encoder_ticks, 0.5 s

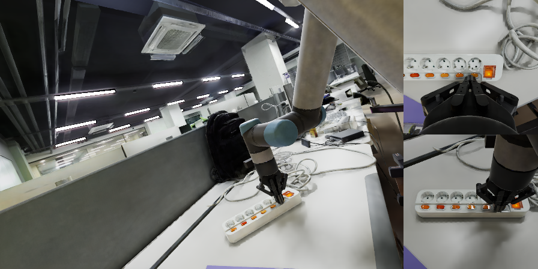R joints -209 -68 127 -148 -90 4, 469 -104 55, -1 0 -100, -54 -84 0, 1. Camera 181 413 407, 72 -69 -5, -66 -65 -38
-326,1270,3490,363,1022,2090,1

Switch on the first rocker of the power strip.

-272,1273,3461,389,1022,2145,0
